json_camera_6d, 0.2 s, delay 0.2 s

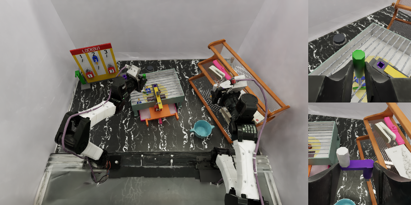R 304 -57 797, -17 -75 64, 98 -15 8, 57. L -57 -133 944, 61 -65 46, 79 50 -35, 18. Camera 962, -2 -51 -86
{"right": {"position": [0.304, -0.057, 0.797], "rotation": [-0.039, -0.643, -0.765, 0.985, -0.155, 0.080], "gripper": 0.057}, "left": {"position": [-0.057, -0.133, 0.944], "rotation": [0.008, -0.578, -0.816, 0.795, 0.499, -0.346], "gripper": 0.018}}

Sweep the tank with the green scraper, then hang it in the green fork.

{"right": {"position": [0.304, -0.057, 0.797], "rotation": [-0.039, -0.644, -0.764, 0.985, -0.155, 0.080], "gripper": 0.016}, "left": {"position": [-0.072, -0.146, 0.925], "rotation": [-0.026, -0.521, -0.853, 0.969, 0.197, -0.150], "gripper": 0.000}}
